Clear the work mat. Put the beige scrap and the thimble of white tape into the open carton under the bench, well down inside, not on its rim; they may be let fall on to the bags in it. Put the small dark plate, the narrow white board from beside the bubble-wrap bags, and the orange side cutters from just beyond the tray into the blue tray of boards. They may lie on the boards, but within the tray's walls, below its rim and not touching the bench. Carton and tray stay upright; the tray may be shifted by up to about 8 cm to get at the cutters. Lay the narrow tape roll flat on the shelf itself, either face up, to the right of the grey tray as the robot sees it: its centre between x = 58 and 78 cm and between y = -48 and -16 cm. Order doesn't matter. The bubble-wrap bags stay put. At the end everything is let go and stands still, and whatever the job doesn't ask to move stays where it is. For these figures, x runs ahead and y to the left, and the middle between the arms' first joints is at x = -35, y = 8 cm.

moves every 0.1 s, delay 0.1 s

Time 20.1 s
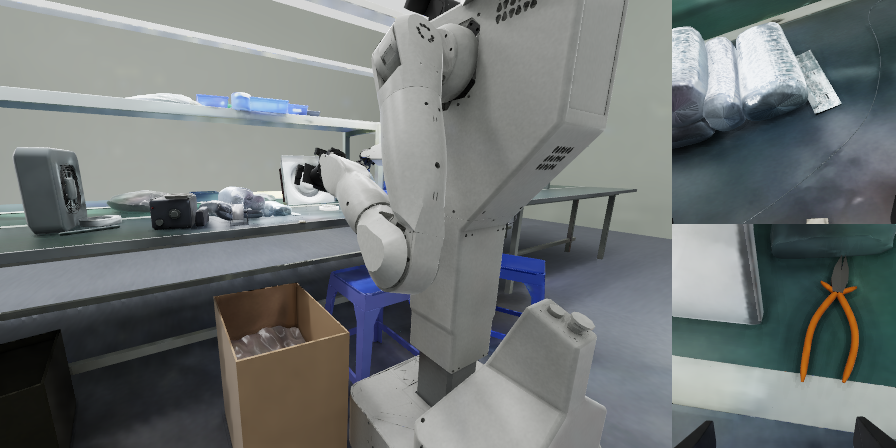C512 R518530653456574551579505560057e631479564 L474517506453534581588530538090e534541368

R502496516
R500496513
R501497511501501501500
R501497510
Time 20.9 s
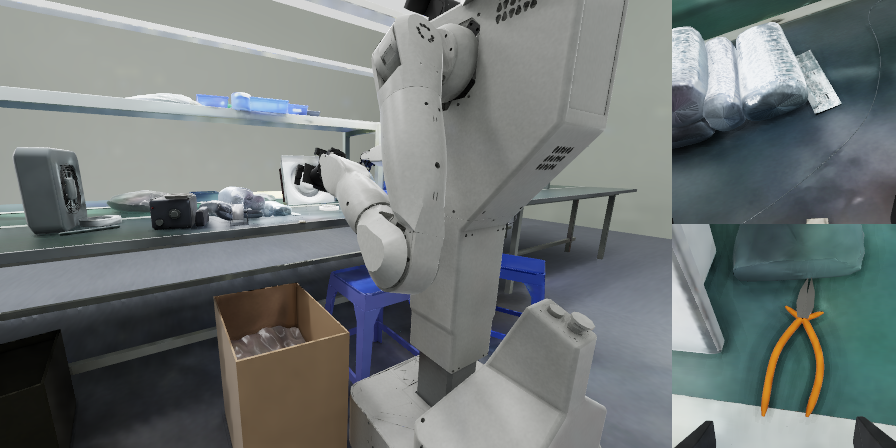C512 R520531661457573552580505559057e628477565 L474517506453534581588530538090e534541368

R500494505
R500496503
R500497502
R499497501
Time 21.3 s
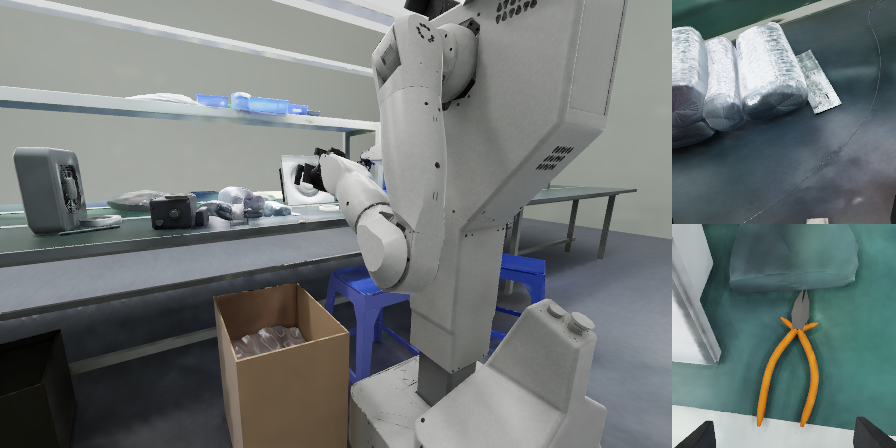C512 R520530662456573553580506559057e627476565 L474517506453534581588530538090e534541368

R499497502
R499497501
R500498501
hold
hold
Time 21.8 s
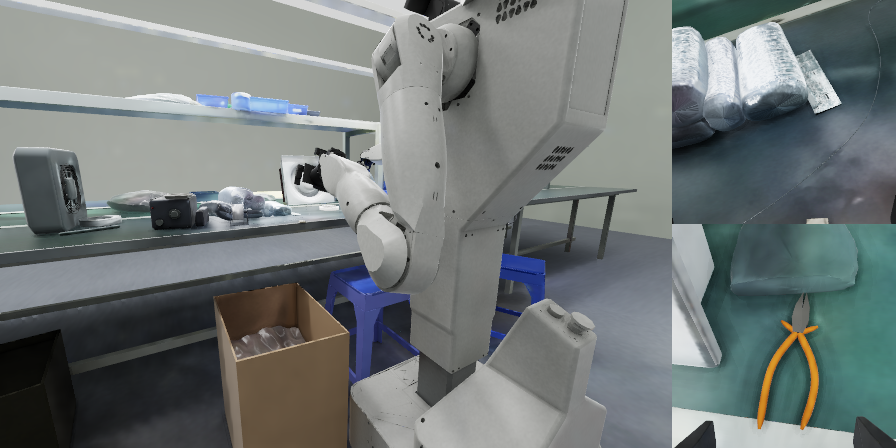C512 R519529662456573553580506559057e625476565 L474517506453534581588530538090e534541368

hold
R494509510
R487519520
R486518517
R481520509
R481524512
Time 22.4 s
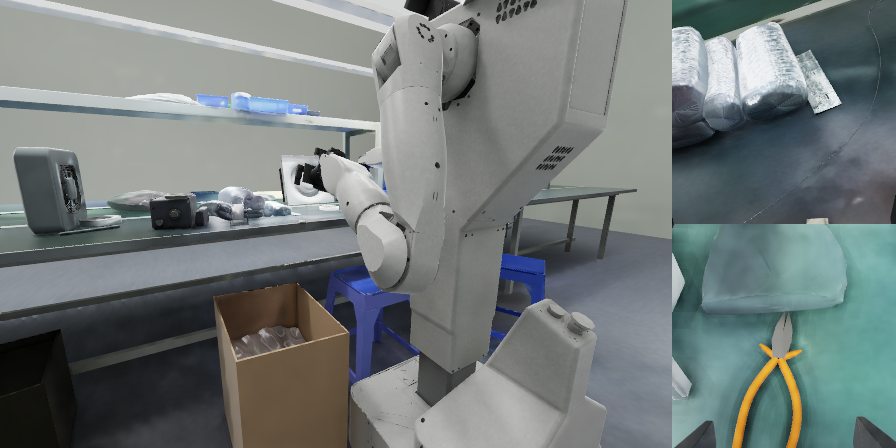C512 R517535669456573553580506559057e615477563 L474517506453534581588530538090e534541368

R490521511
R494520503
R494522498
R499521499
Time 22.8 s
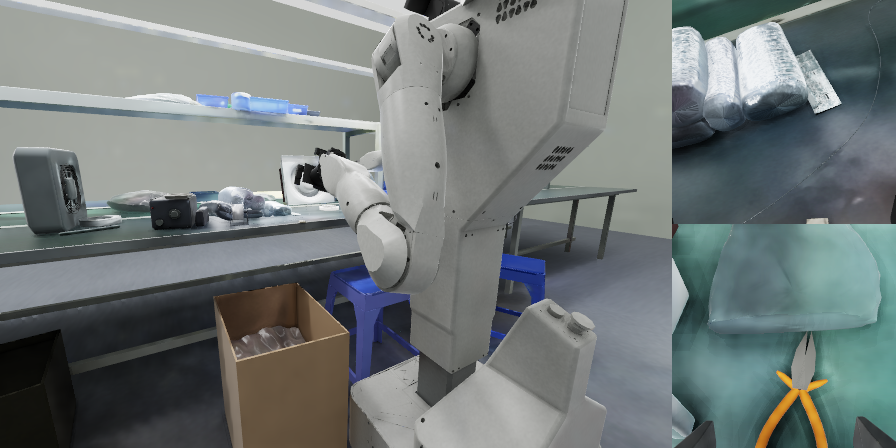C512 R512541672455572553580506560057e601479560 L474517506453534581588530538090e534541368

R503523499
R500517497
R500512499
R498510498
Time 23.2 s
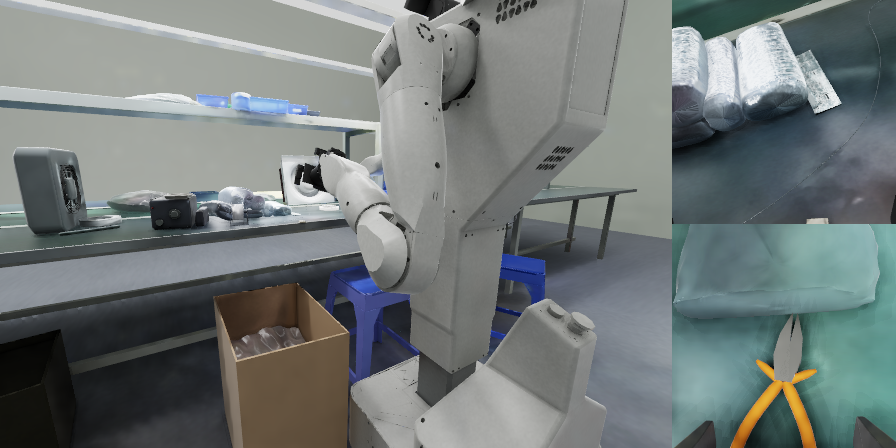C512 R513548673456572553580506559057e595481556 L474517506453534581588530538090e534541368

R498510498e490506493
R498508497500500500462
R499504498500500501462e501504499
R499502499500500501477
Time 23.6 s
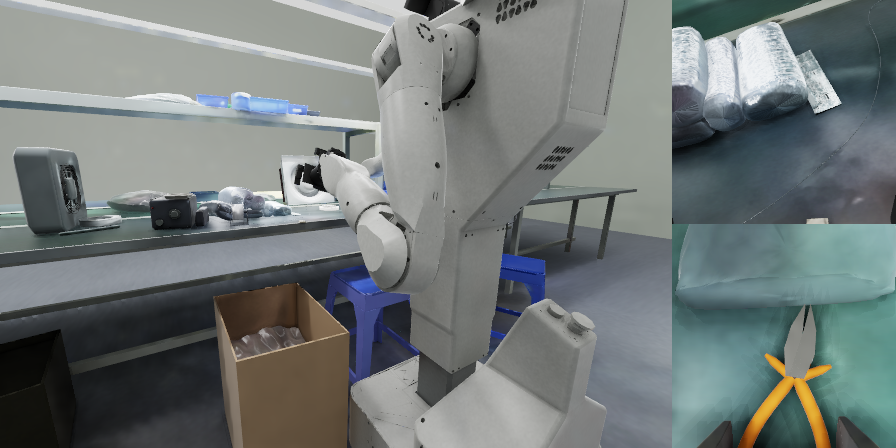C512 R511550672455572554580506560034e592482555 L474517506453534581588530538090e534541368

R503505499499501500486
R503505499499501499486
R501503499500500500486
R502493500
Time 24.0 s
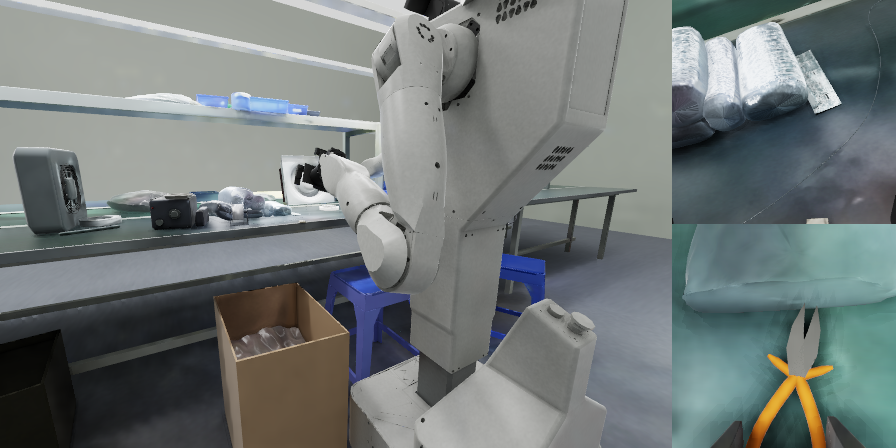C512 R512550672455572553580506559034e594482555 L474517506453534581588530538090e534541368

R502485500
R503466502
R505452505
R501451506
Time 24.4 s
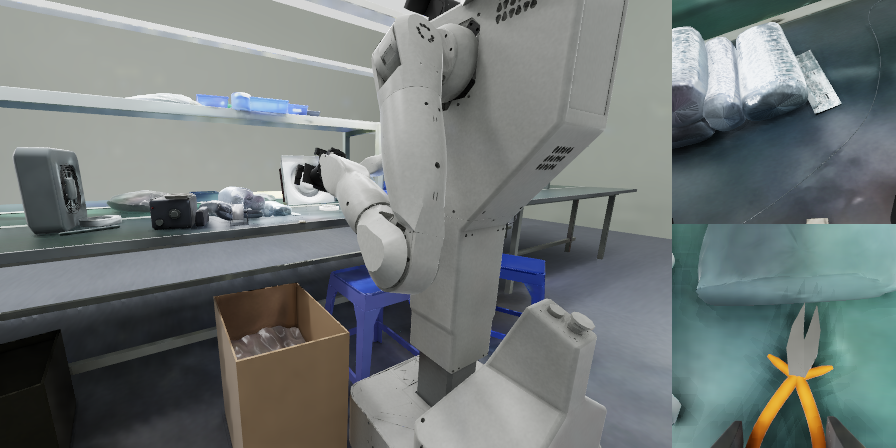C512 R512546670456573552580505560034e601481558 L474517506453534581588530538090e534541368

R500461506
R500482502
R498496497
R498502497
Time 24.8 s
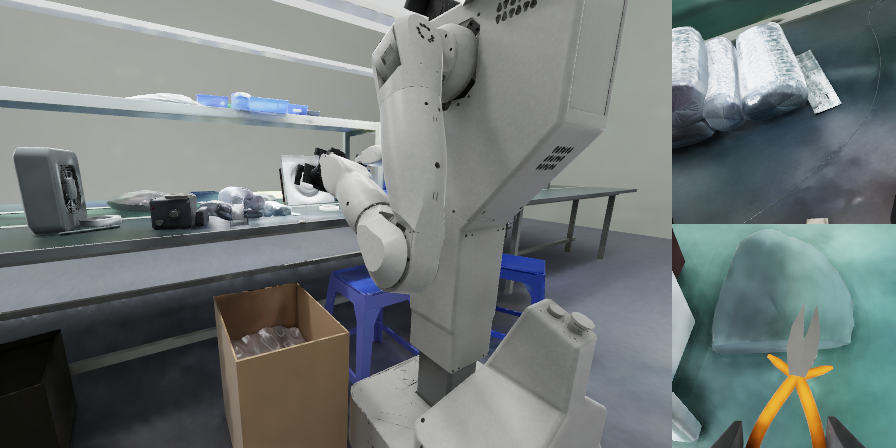C512 R513532673456571554581505559034e607476562 L474517506453534581588530538090e534541368

R498501498
hold
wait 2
R506495498
R513490497500501500490
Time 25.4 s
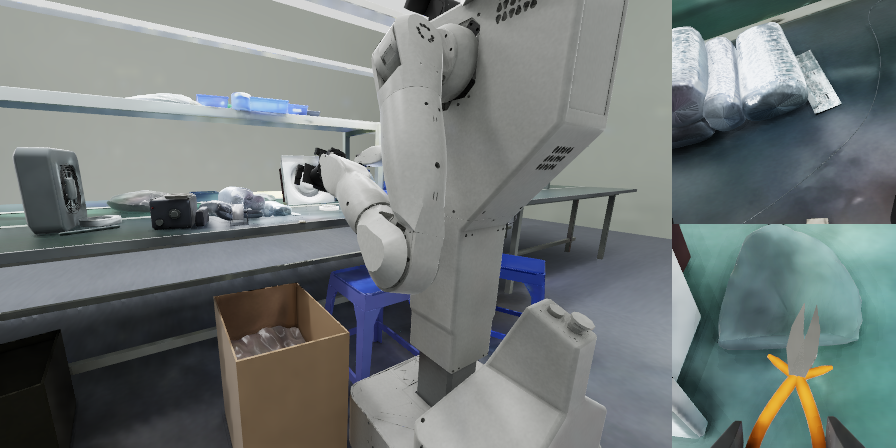C512 R513532672455571554580505559034e609476562 L474517506453534581588530538090e534541368

R525485496
R537483498500503500490
R542482499500503500490
R541488497500503500490
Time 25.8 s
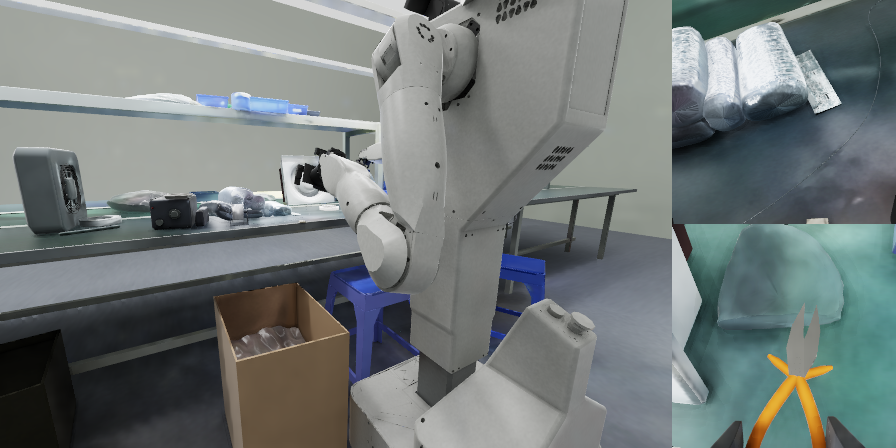C512 R522525669456571555582506558034e624475565 L474517506453534581588530538090e534541368

R540494493
R539498491500502500490
R526501494
R528500496
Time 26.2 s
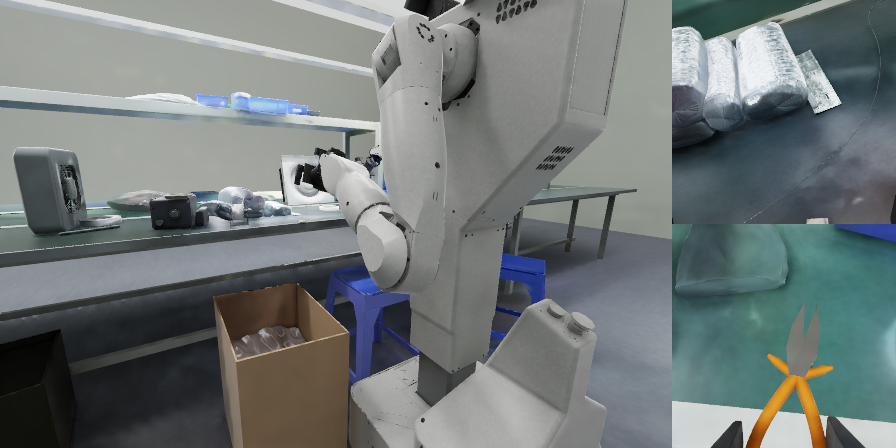C512 R535524666458572555583506556034e639475565 L474517506453534581588530538090e534541368

R531499494500501500490
R535498491500502501490
R529498498
R531500498
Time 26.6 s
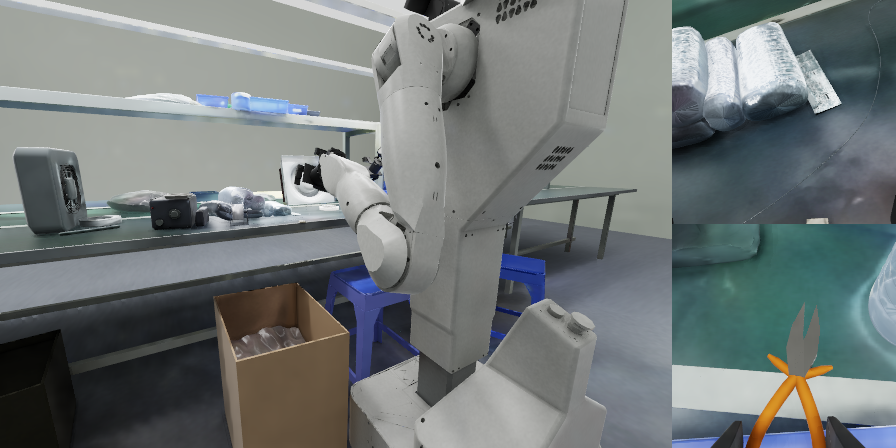C512 R545524663459572556584506555034e651475564 L474517506453534581588530538090e534541368

R532500494500502500490
R534498489
R528499496
R531501498501503500490
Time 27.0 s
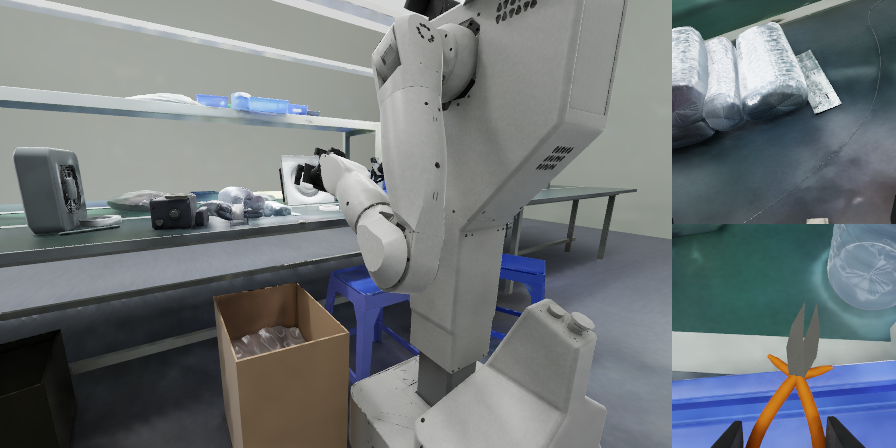C512 R557524660460572556584506553034e662475561 L474517506453534581588530538090e534541368

R533502495501503500490
R533504489500502501490
R527504496
R520515499
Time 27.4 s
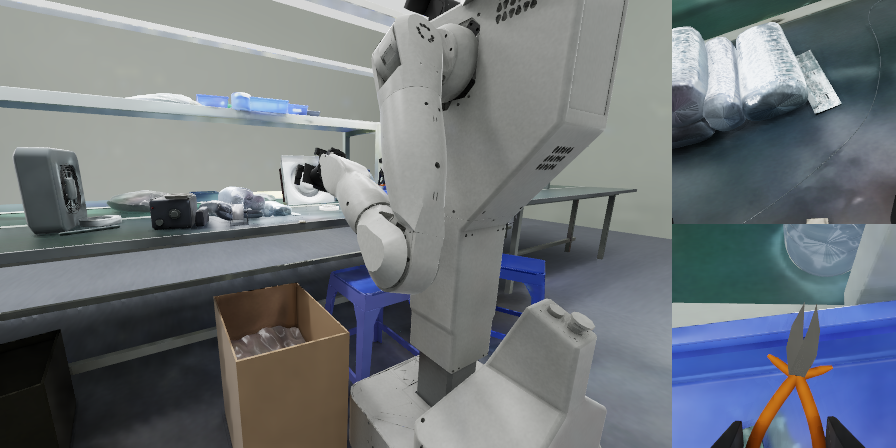C512 R568526658461572558586506551034e672474558 L474517506453534581588530538090e534541368

R513523499
R509526496
R510523496
R506519499
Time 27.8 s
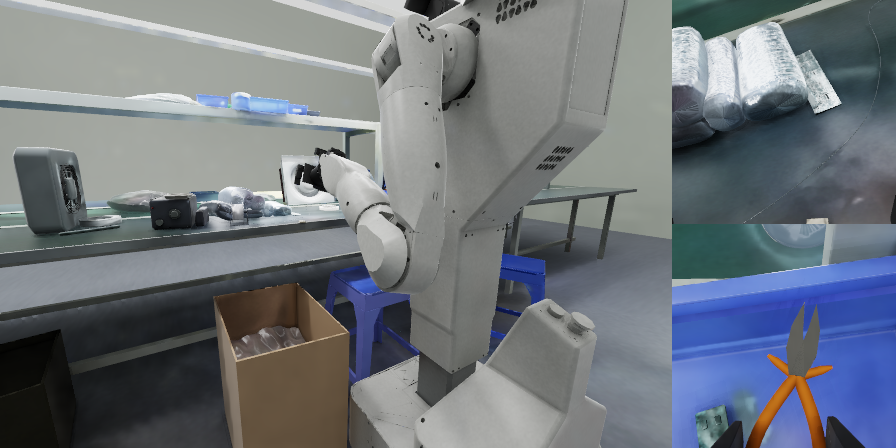C512 R573533657461572558586506550034e675476556 L474517506453534581588530538090e534541368

R504514503
R501511503
R499510501
R497509500
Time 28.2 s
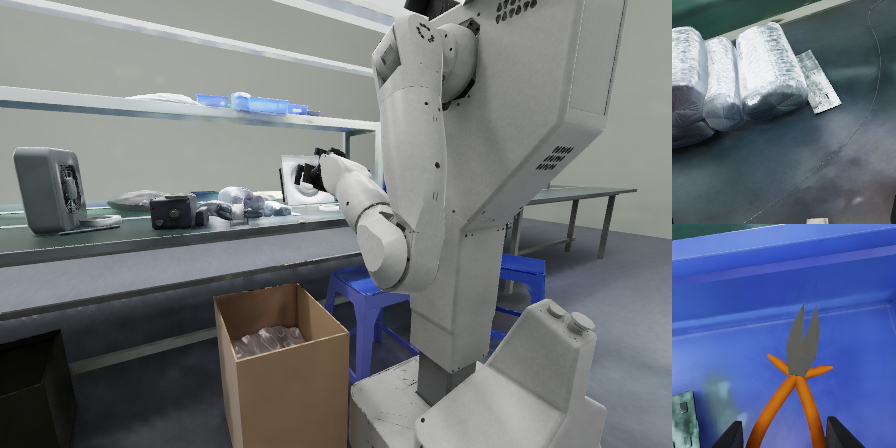C512 R575539658462572559587506549034e676477555 L474517506453534581588530538090e534541368

R498509499
R499510499
R499508500e497509498
R500507501e497509498
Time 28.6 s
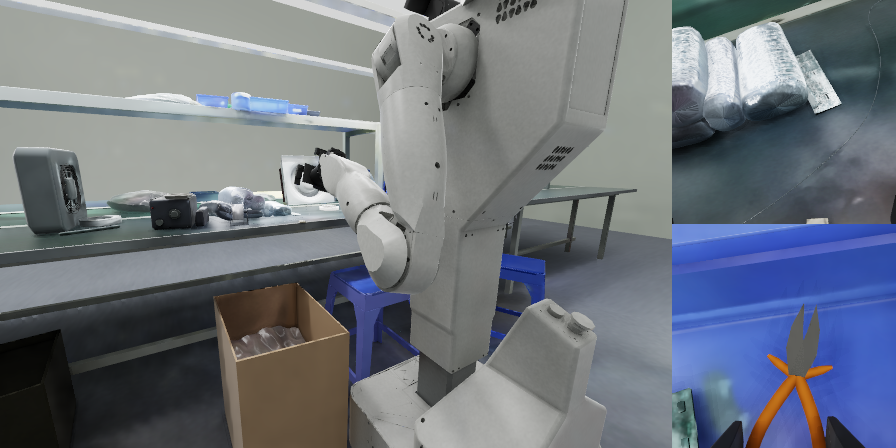C512 R575542657462572558587506549034e675479555 L474517506453534581588530538090e534541368

R499507499499500500520
R499505499499500500520
R499501500500500500514
hold
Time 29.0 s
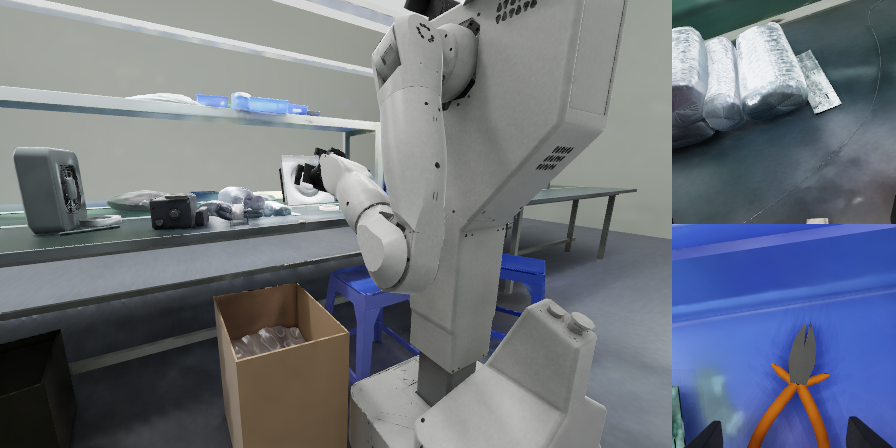C512 R575544657462572558587506549052e674481554 L474517506453534581588530538090e534541368

hold
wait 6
R500492500
R500484500501499500500
R499465500502498501500
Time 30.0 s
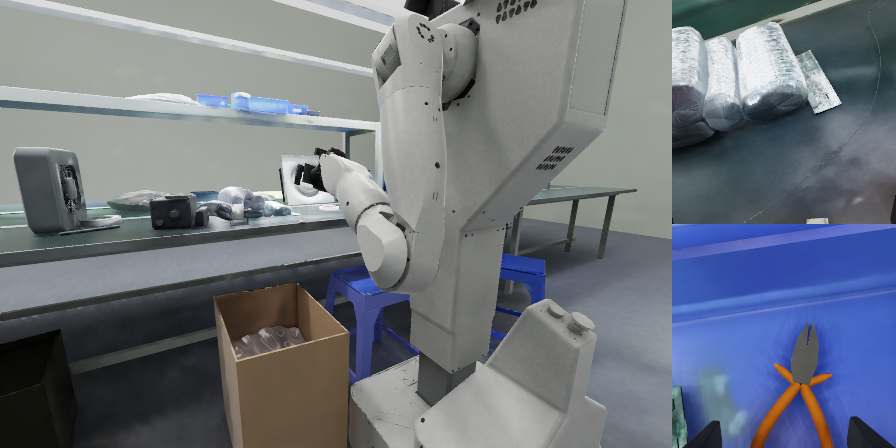C512 R575544657462572558587506550052e675480554 L474517506453534581588530538090e534541368

R499448501503498502500
R492448493504498502500
R484458483505498502500
R475482473503497501500e502506497
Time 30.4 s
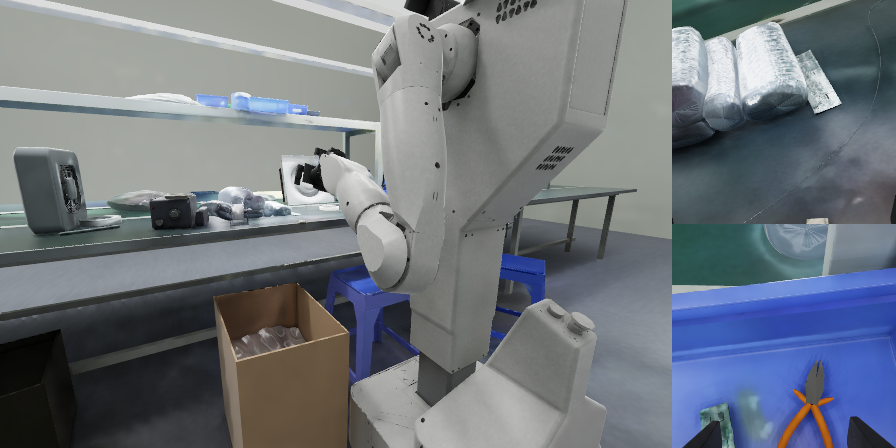C512 R572525656459568561585505552052e678476554 L474517506453534581588530538090e534541368

R472501469501497501500e497513497
R473513467
R484512477
R483505480501498501495
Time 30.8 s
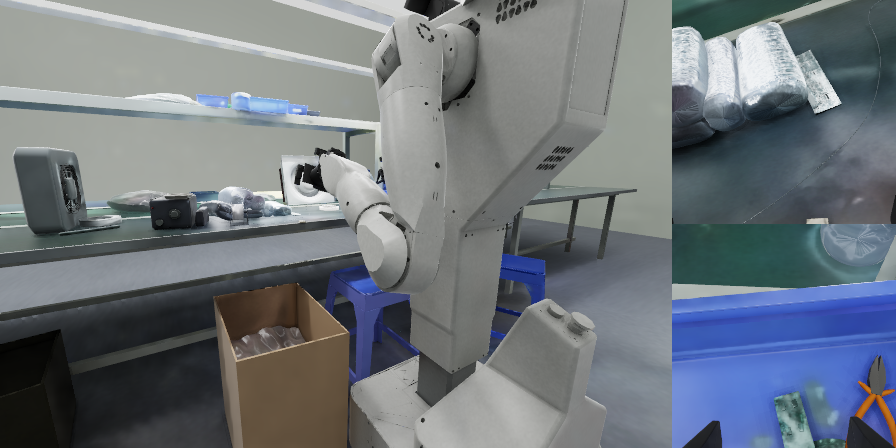C512 R563524645457567561584504554052e678478554 L474517506453534581588530538090e534541368

R480503478502498501495
R475503473
R482503481
R480504479501498501500e493512498
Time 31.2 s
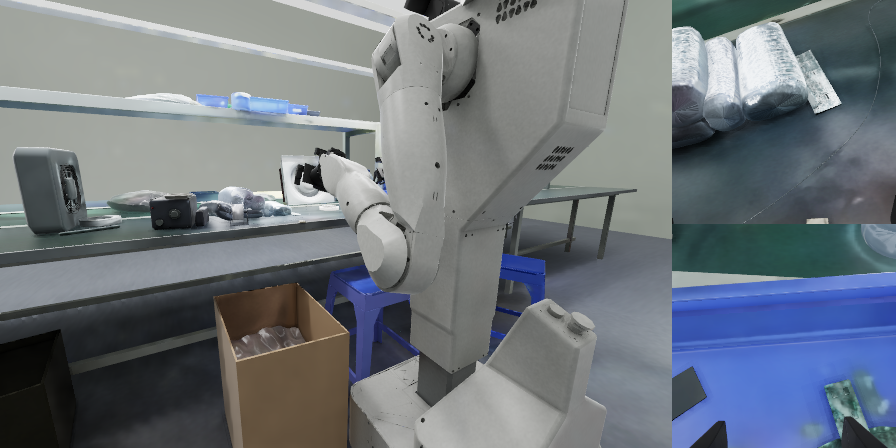C512 R555524637455565561583504556048e676481554 L474517506453534581588530538090e534541368

R478504476502498501500e492515497
R475508471
R481507478
R480504478501498501500
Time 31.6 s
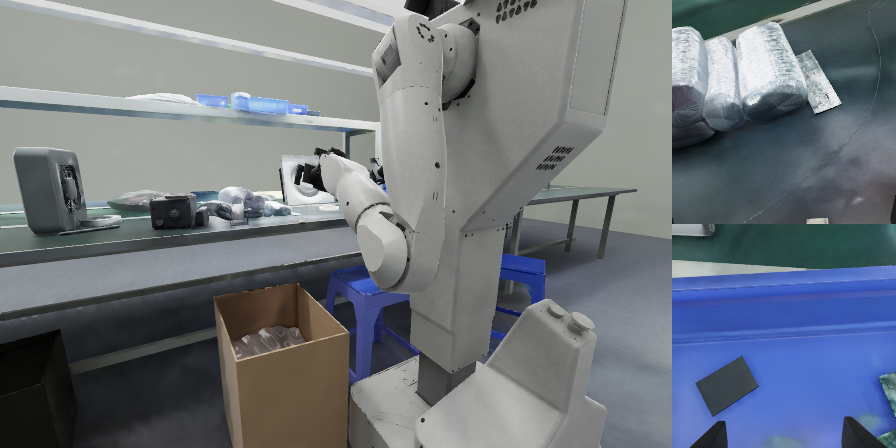C512 R547526629454564562582503557048e673485553 L474517506453534581588530538090e534541368

R479503477502498501500
R476505473
R481506479
R479504478501497501500
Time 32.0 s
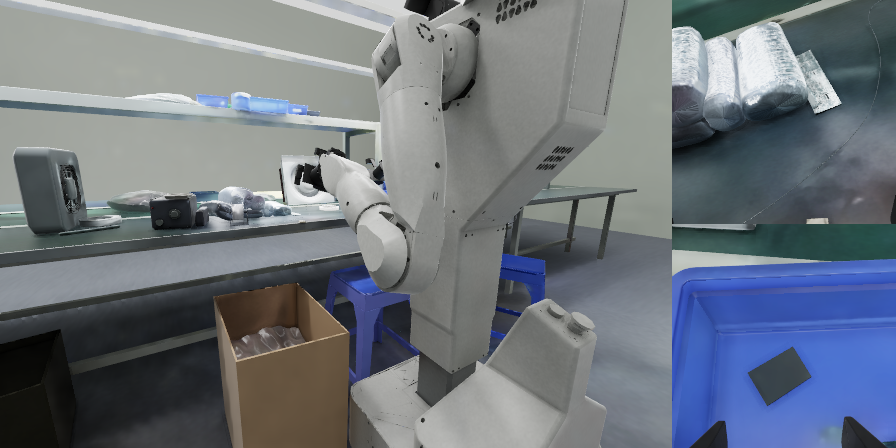C512 R540526621453562562581503559048e669488553 L474517506453534581588530538090e534541368

R478503476502498501500
R476505473502499500500e485519496
R480505477e488516496
R479507475500497501495
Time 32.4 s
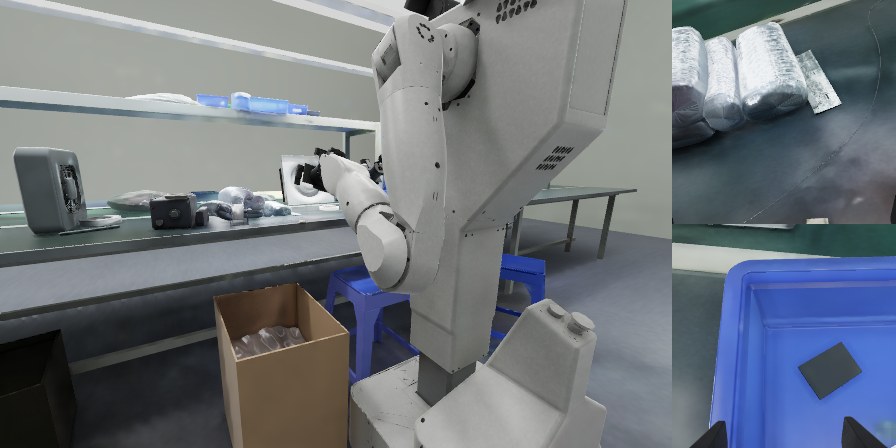C512 R530528611450560563580503560048e664492553 L474517506453534581588530538090e534541368

R480507476501498500495
R476503474502498501500
R480501479
R480504476e486515495
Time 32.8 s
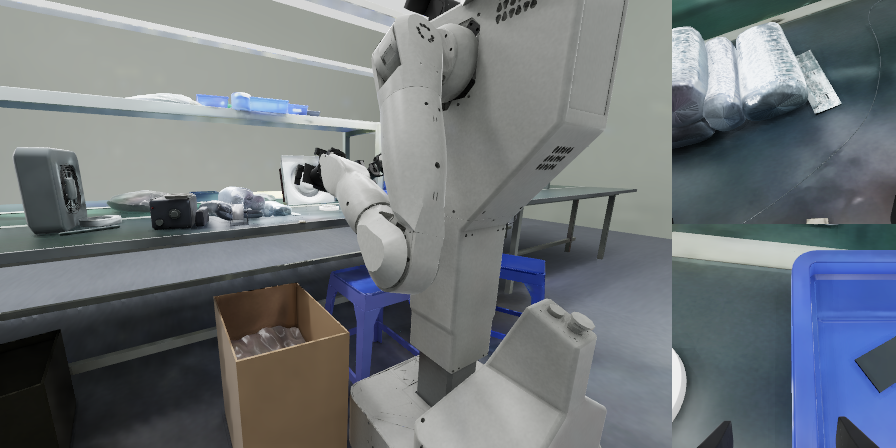C512 R524528604449559563578502562043e659496552 L474517506453534581588530538090e534541368

R480505477501499500500e483518494
R475506472502498501500
R480506477
R481504477
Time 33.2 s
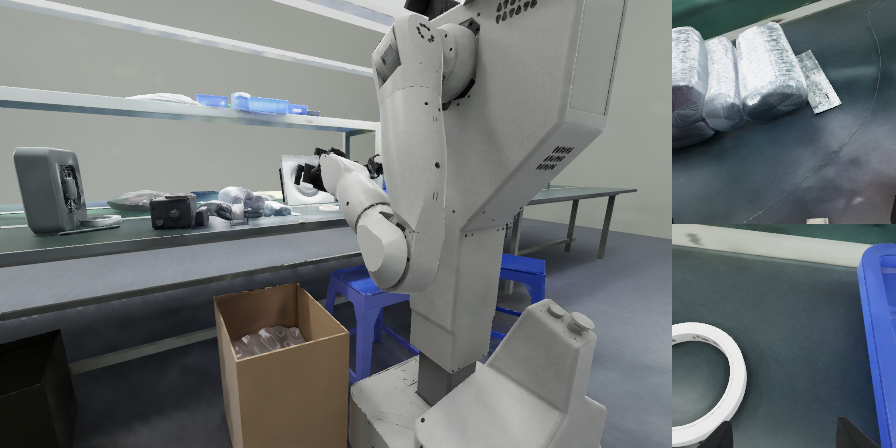C512 R516530596447557563577501564043e653501551 L474517506453534581588530538090e534541368

R482503480501499500500
R479502479
R480504478501498501500e484517491
R485503483e487517490
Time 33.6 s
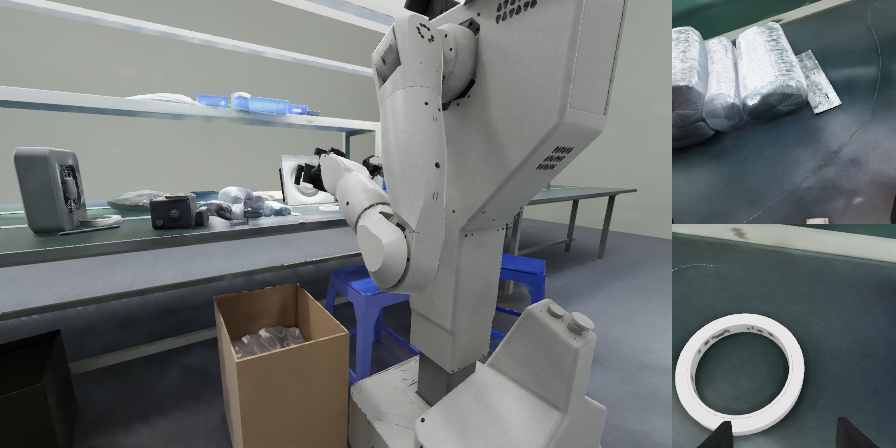C512 R509530588446556563576501565043e647505550 L474517506453534581588530538090e534541368

R490506485
R491505487
R493502492500499500500
R494501493
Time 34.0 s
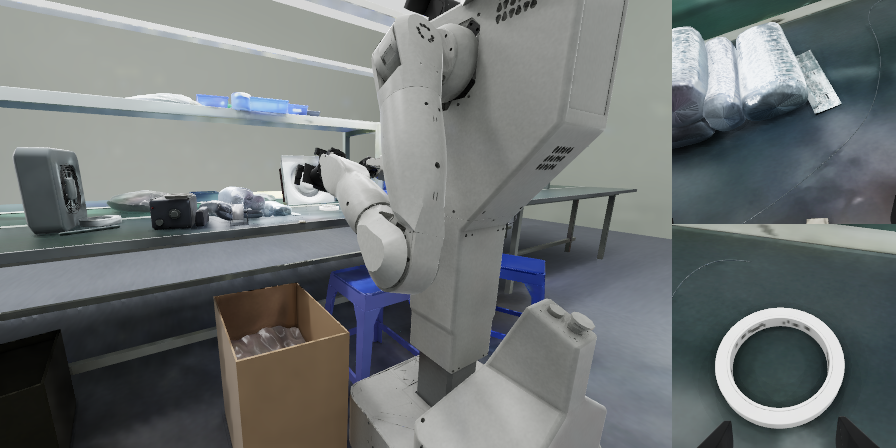C512 R505531583445555563576501565043e643509547 L474517506453534581588530538090e534541368

R495502494e495510492
R495501494e495512491
R495504492500500500500
R496506492
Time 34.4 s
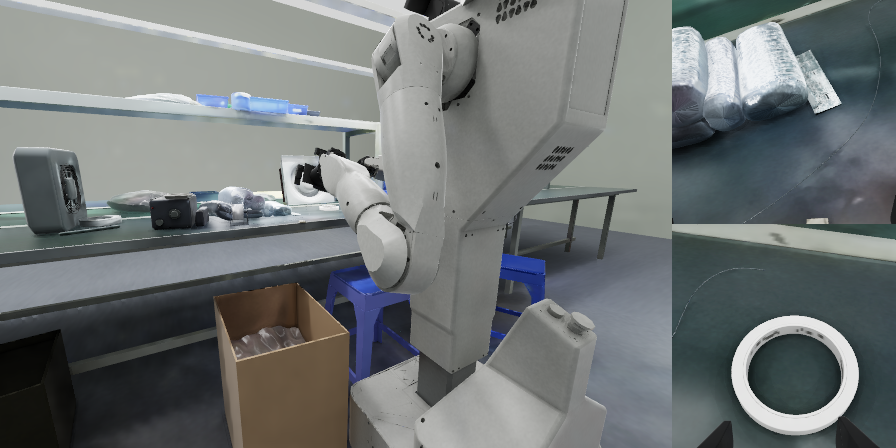C512 R502531581444554563575501566043e640512545 L474517506453534581588530538090e534541368

R498503497
hold
Re501504497
Re501504497
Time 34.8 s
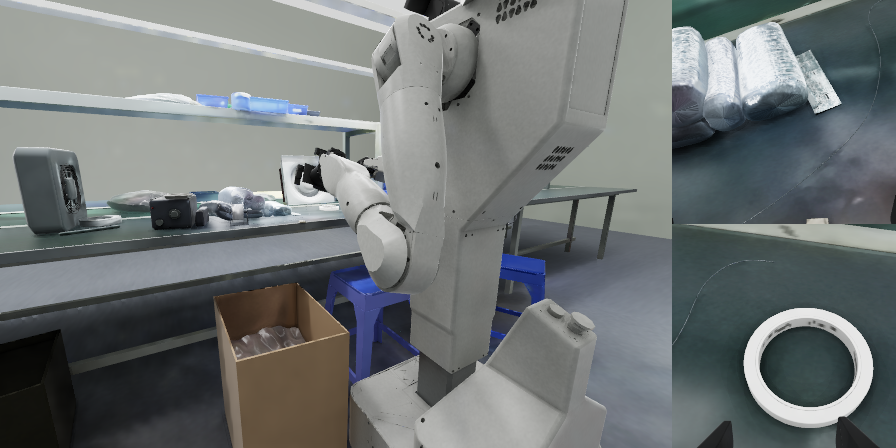C512 R501532580444554563575501566043e639513545 L474517506453534581588530538090e534541368

R501502499
hold
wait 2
R489506507
R477512515
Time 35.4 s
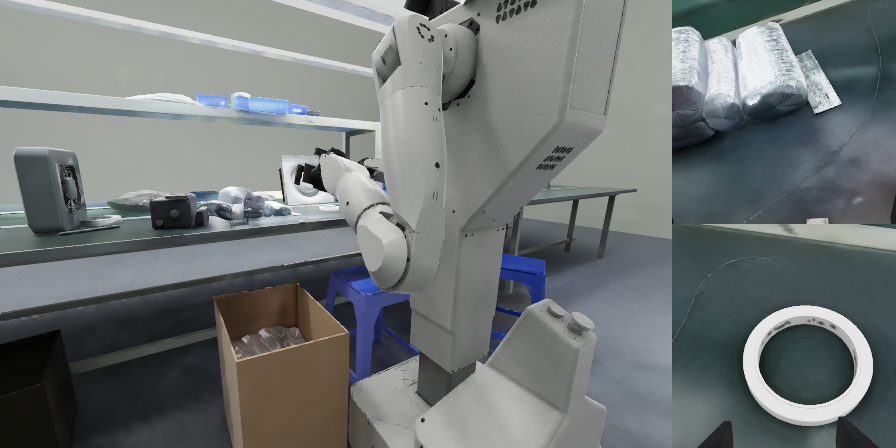C512 R501533580445555563575501566043e638514544 L474517506453534581588530538090e534541368

R478510513
R476506512e476508493
R472508515e473510491
R470514519
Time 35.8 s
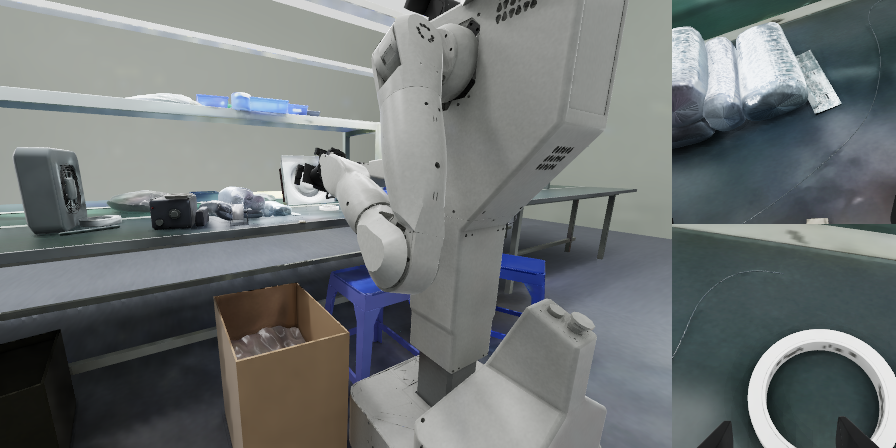C512 R493536587445554563575500566043e631515543 L474517506453534581588530538090e534541368

R474521510
R479522508
R489516506e488509490
R496512504e494510489
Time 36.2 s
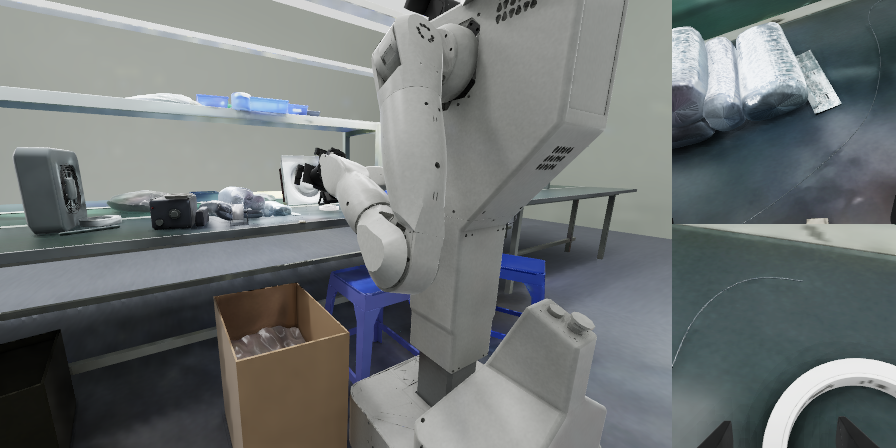C512 R484545592445555563575500566043e622517540 L474517506453534581588530538090e534541368

R499511499
R499514496
R499511498
R499507499
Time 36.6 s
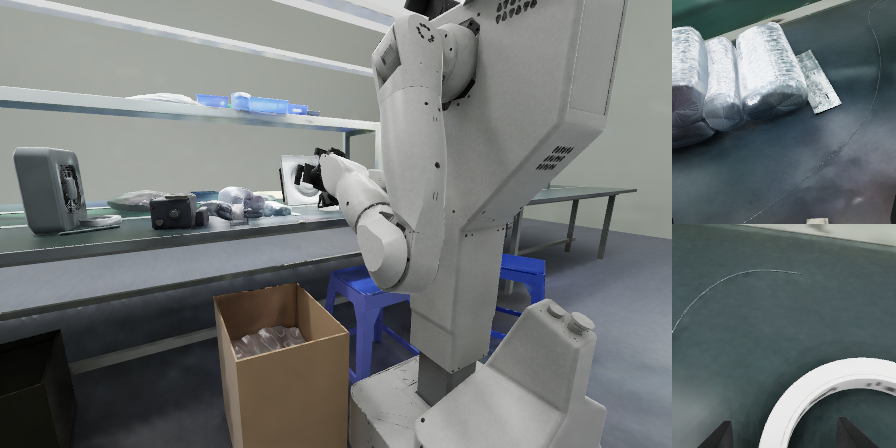C512 R484549592445555563576500566043e620520538 L474517506453534581588530538090e534541368

R499504499501499501460e499506494
R499502498500499500460e500506494
R500503498499500500473
R499503498499500500487
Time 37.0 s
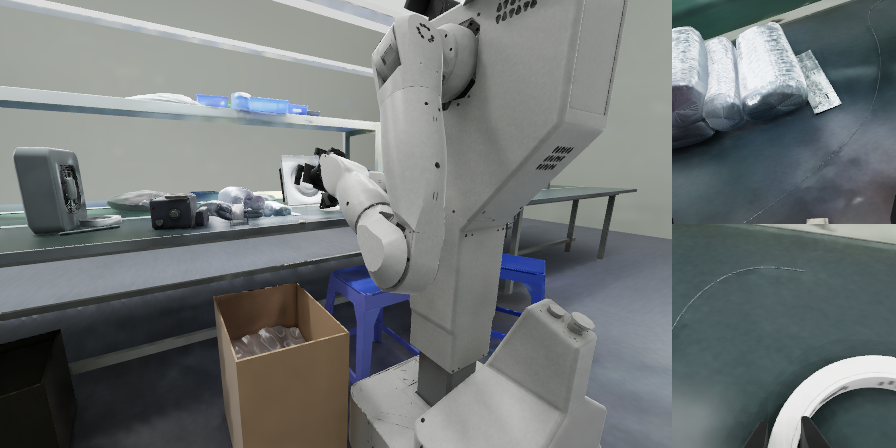C512 R483550592444554563575500566014e620521536 L474517506453534581588530538090e534541368

R500502499500500500487
R500502499500500500487
R500496500
R500490500
R500477499
R499464500
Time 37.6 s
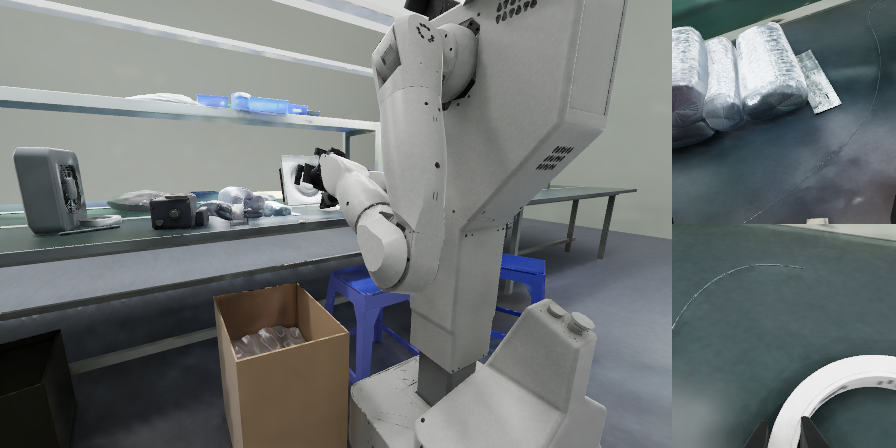C512 R483549591445555563575500566013e620521536 L474517506453534581588530538090e534541368

R499467501e497502498
R500473505e496504495
R500487502
R498502493
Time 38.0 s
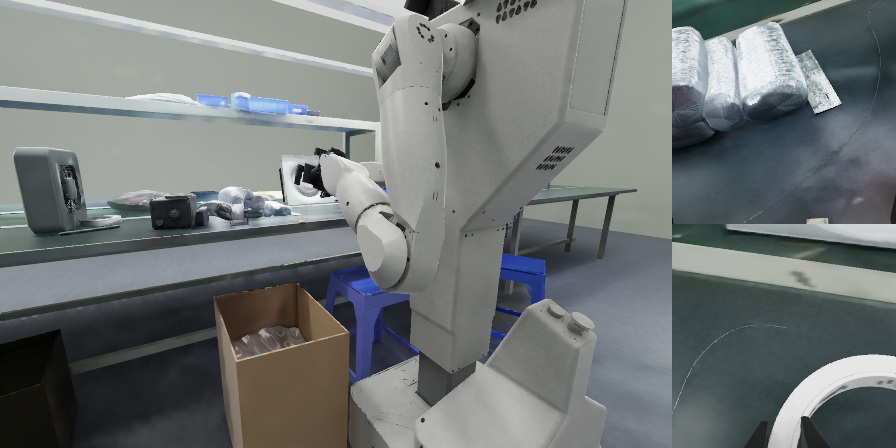C512 R484537594445553564576500565013e619521536 L474517506453534581588530538090e534541368

R497503493
R497498497
R498497499
R499498500
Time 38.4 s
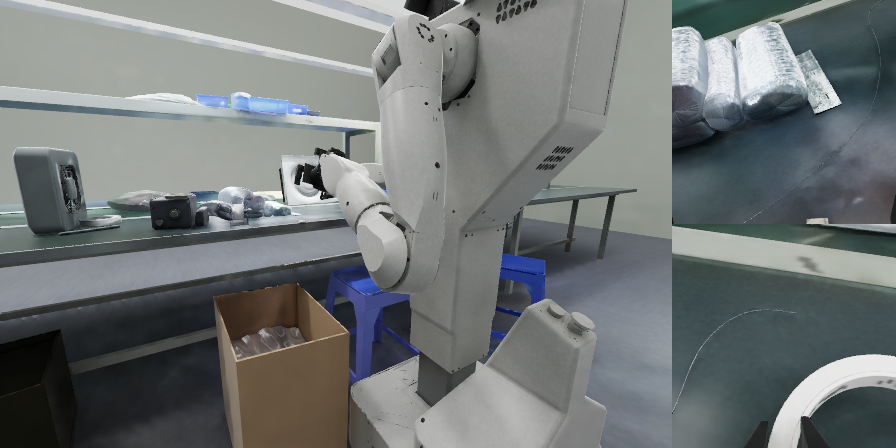C512 R484539592445554563575500566013e619521536 L474517506453534581588530538090e534541368

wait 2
R504492504
R507484508
R514467517500501500490
R521453528e507494508
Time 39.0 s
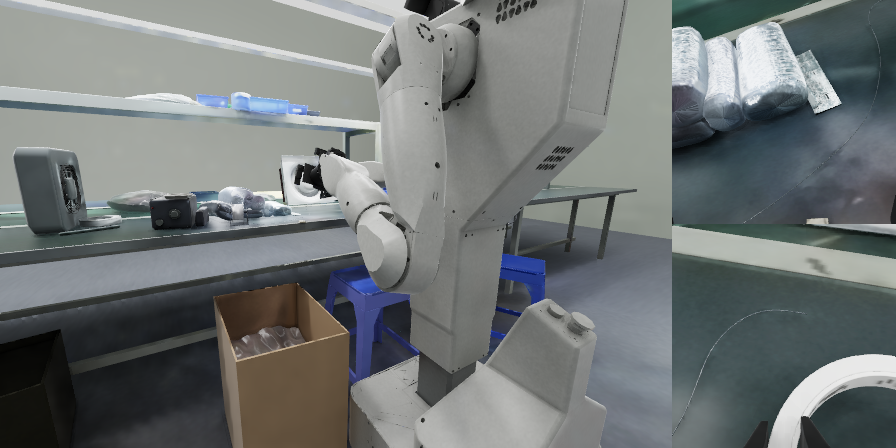C512 R484536591444555561574501567013e620521536 L474517506453534581588530538090e534541368

R525444533502503500490e507492509
R523448529501503501490
R521454523
R522451525500502500490
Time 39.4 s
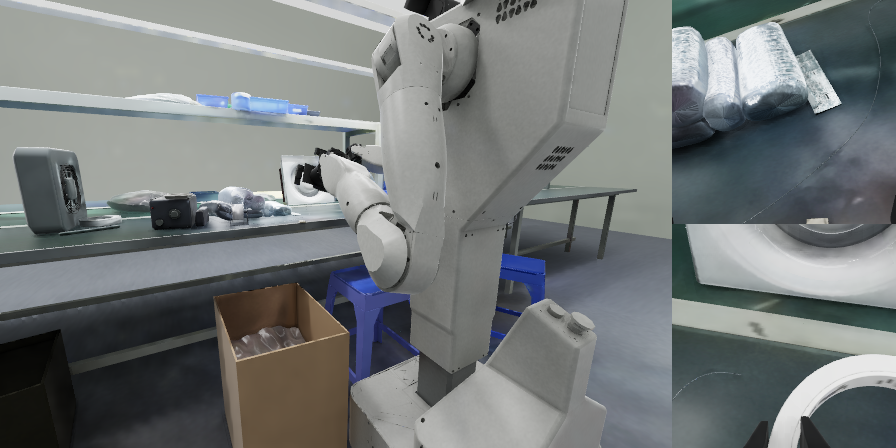C512 R493515603445555563576501565013e622517541 L474517506453534581588530538090e534541368

R525447530501503500490
R524444530
R523446528501502500490e511469525
R524447528e513465527
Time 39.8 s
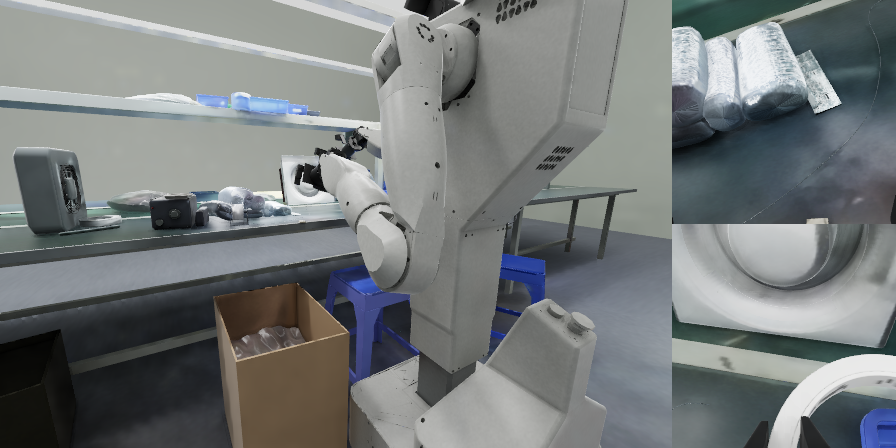C512 R501496613446555564578502563013e624510547 L474517506453534581588530538090e534541368

R526444530502502500490
R527443532502503500490
R525446530501503500490e511462522
R523448528e514457523
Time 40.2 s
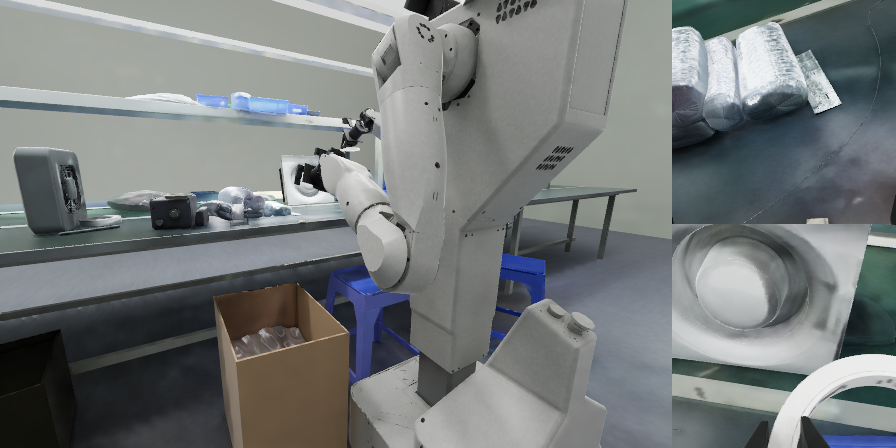C512 R510475623448555565579502562013e628497556 L474517506453534581588530538090e534541368

R527444531502503499490
R530440534503504500490
R526442530501503500490e517448519
R524445528e522441519
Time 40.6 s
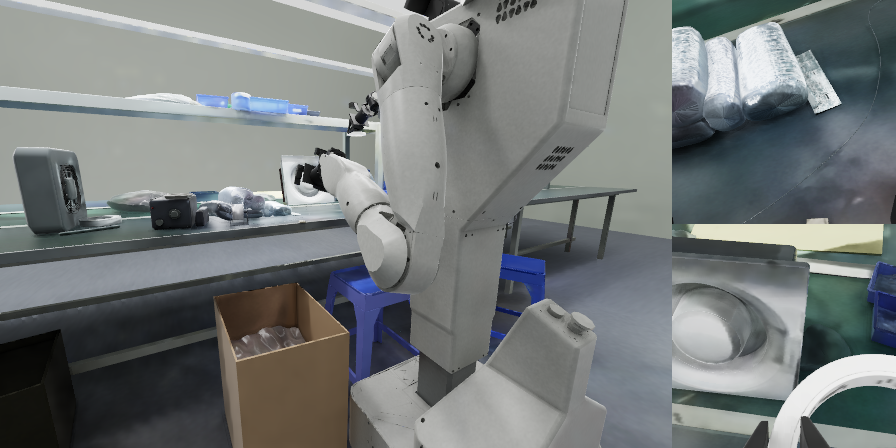C512 R519453634449555567580501560013e632480563 L474517506453534581588530538090e534541368

R527441531501503500490e523436517
R533431536502504501490e524431514
R534426542502504501490e522426511
R527442533501504501490e519439507
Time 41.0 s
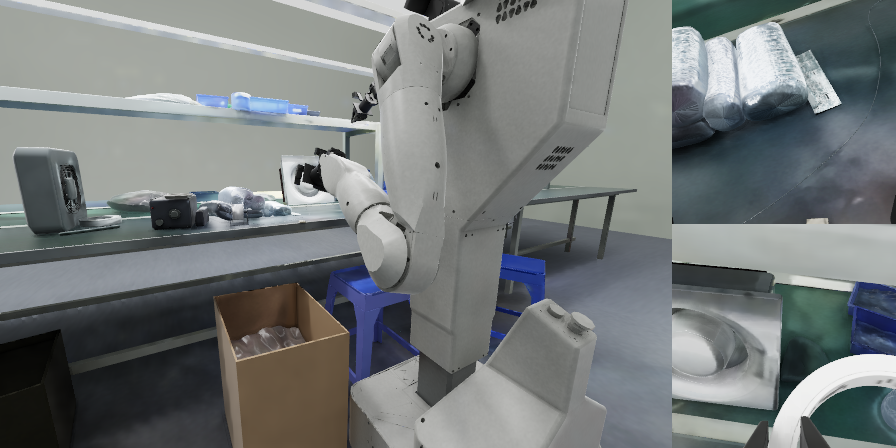C512 R524441640451556567580500560013e637465568 L474517506453534581588530538090e534541368

R527442537501504501490e513439505
R519452542501503501490e504447503
R514460548501503501490e494454502
R509468550501503501490e486460501
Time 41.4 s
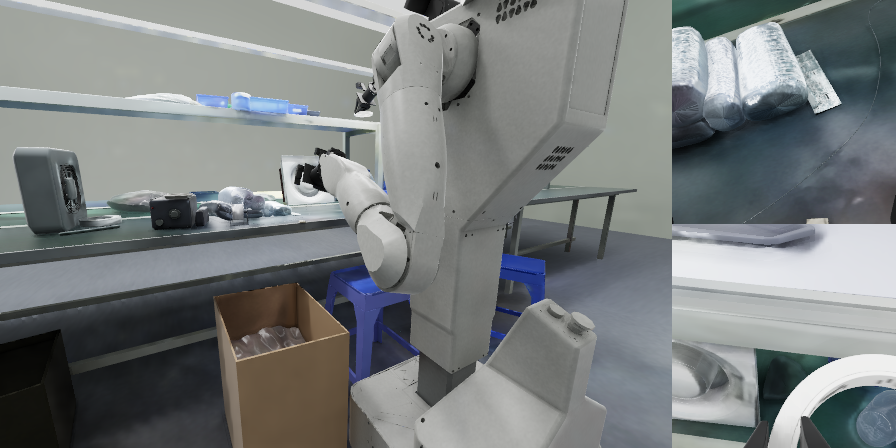C512 R528428652451556567581500559013e639449570 L474517506453534581588530538090e534541368

R505478534
R495490524
R487500526
R488507536e474478498
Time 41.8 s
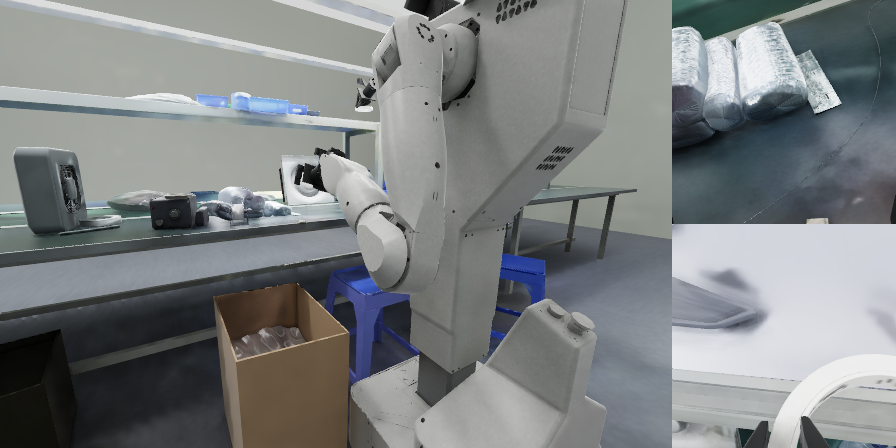C512 R529420666451554569582501557013e634438570 L474517506453534581588530538090e534541368

R492505525e483478498
R494494525
R491486529502500502490
R493493533
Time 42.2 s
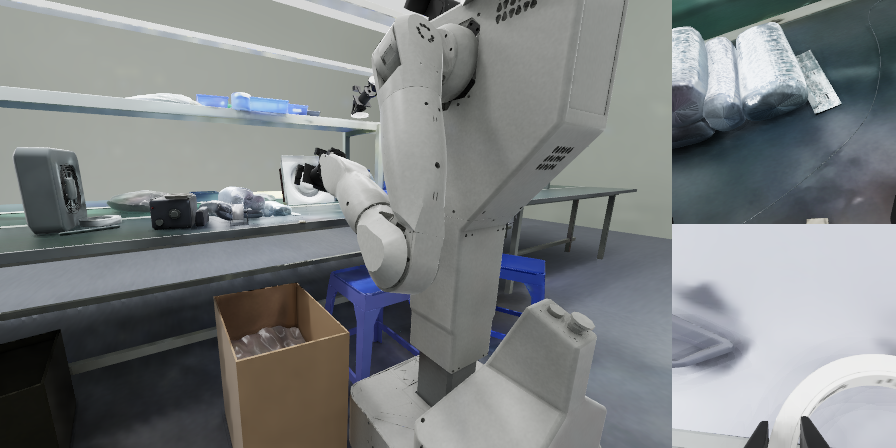C512 R525425677452556568582500558013e625432569 L474517506453534581588530538090e534541368

R489502523
R489508516
R492508513
R496507511
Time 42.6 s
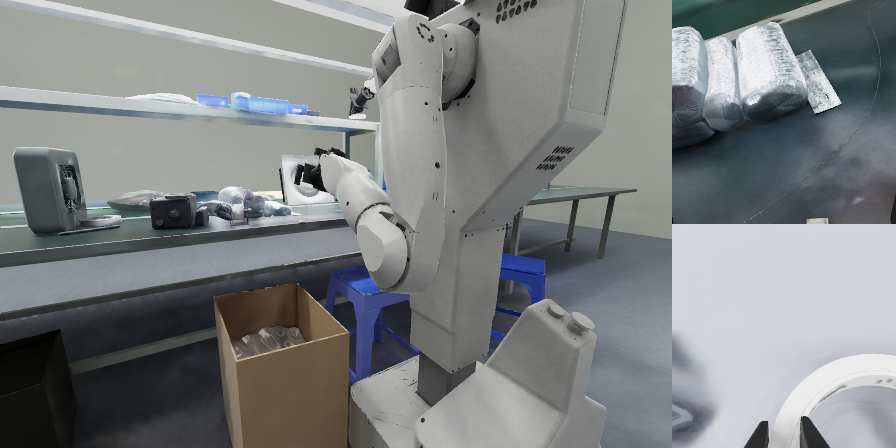C512 R521427687452555568582500558013e610429567 L474517506453534581588530538090e534541368

R499505510
R498503508
R499503507
R497502505e488496496
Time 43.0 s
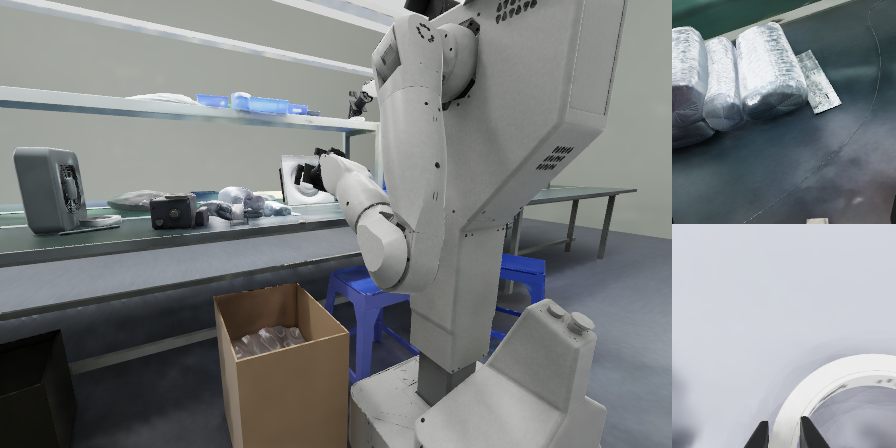C512 R521430690453555569582500557013e604429565 L474517506453534581588530538090e534541368

R498501504
R500499502
R501500501
hold
